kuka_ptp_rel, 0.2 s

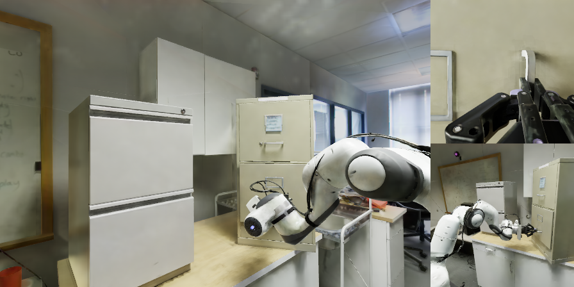R joints -18 26 9 -102 -114 118 39, 735 -313 220, 45 -89 -7, -5 5 -100, 11. Camera 55 511 525, 82 -57 1, -57 -82 -1

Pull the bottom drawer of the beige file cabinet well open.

PTP_REL {A1 1.17, A2 -3.32, A3 0.88, A4 -4.88, A5 1.16, A6 -2.01, A7 1.14}
GRIP(0.0)
